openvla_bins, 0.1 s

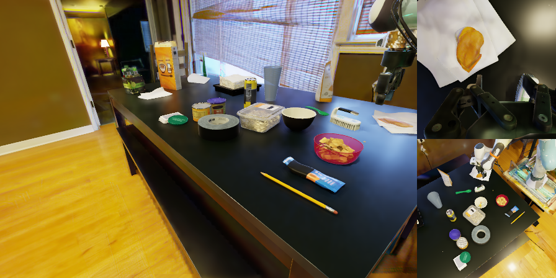R 609 -132 699, 6 90 43, -82 29 -49, 70. Camera 324, -6 -89 -45

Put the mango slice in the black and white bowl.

133 128 128 128 128 128 215
